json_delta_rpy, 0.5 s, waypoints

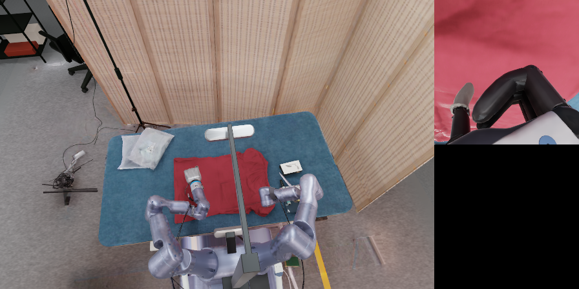R 283 -413 79, 0 -1 -100, 41 -91 1, 56, tips -10 92 131, -19 142 143, -22 84 85, -39 81 76, -54 84 60. L 448 118 77, 8 -35 -93, 98 20 1, 98, tips 9 76 142, 17 165 139, 25 83 89, 39 87 72, 55 88 60. Camera -138 48 1376, 53 -4 -85, -11 -99 -2

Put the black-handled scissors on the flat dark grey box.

{"right": {"position": {"x": -66.2, "y": 24.9, "z": -42.8}, "rotation": {"roll": 0.0, "pitch": 0.9, "yaw": -21.3}, "grip": 0.46, "thumb": {"thumb_x": -0.1, "thumb_y": -0.3, "thumb_z": 0.3}}, "left": {"position": {"x": 0.0, "y": -0.1, "z": 0.1}, "rotation": {"roll": 0.0, "pitch": 0.1, "yaw": 0.0}, "grip": 0.99, "thumb": {"thumb_x": -0.1, "thumb_y": 0.6, "thumb_z": -0.3}, "index": {"index_x": 0.1, "index_y": -0.5, "index_z": 0.2}}}
